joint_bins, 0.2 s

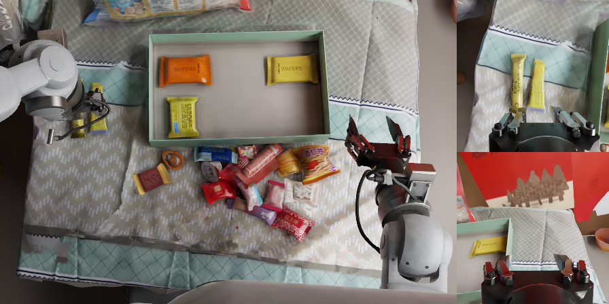R joints -88 86 38 106 7 -24 -12, 431 -233 112, 82 12 -56, 6 -99 -12, 69. L joints -4 -35 75 -92 -138 25 -47, 415 293 72, 8 -1 -100, 22 -98 3, 36. Camera 117 9 1176, 21 1 -98, 7 -100 0

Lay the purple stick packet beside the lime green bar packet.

128 128 128 128 128 128 128 201 129 128 123 117 106 106 113 93
